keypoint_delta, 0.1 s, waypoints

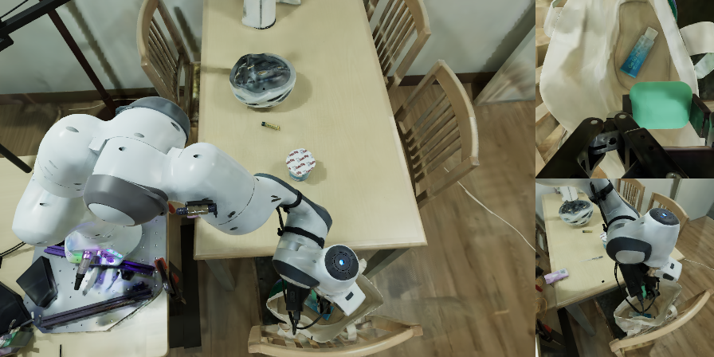R 147 1030 164, 1 100 0, 5 -1 100, 53. Camera 1111, 0 89 45, 100 0 0

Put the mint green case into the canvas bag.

R515496481499500540495500460
